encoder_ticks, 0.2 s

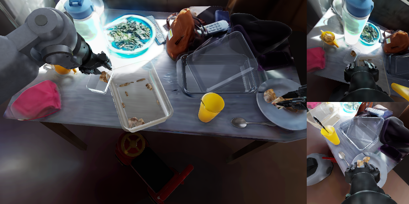R joints 32 36 -89 43 52 -10 -67, 612 -482 81, 28 34 -90, 82 -58 3, 32. L joints -14 -55 42 -78 -150 26 -76, 653 140 129, 37 -10 -92, 32 -92 23, 39. Camera 259 -68 697, 45 5 -89, 9 -100 -1
2414,2461,1038,2542,2638,1934,1282,32,1884,1428,2530,1155,346,2345,1188,39

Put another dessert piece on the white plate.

2414,2461,1038,2542,2638,1934,1282,30,1878,1450,2536,1096,356,2415,1207,39
